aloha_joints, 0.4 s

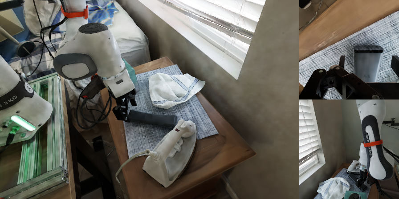R joints -7 35 0 -162 9 201 24, 314 -66 43, 7 -5 -100, 63 78 0, 76. Camera 273 -488 551, 19 65 -74, 91 -40 -12
[-0.126, 0.607, 0.000, -2.832, 0.161, 3.516, 0.420, 0.87]

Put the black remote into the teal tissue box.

[-0.164, 0.698, 0.010, -2.751, 0.129, 3.509, 0.410, 0.87]
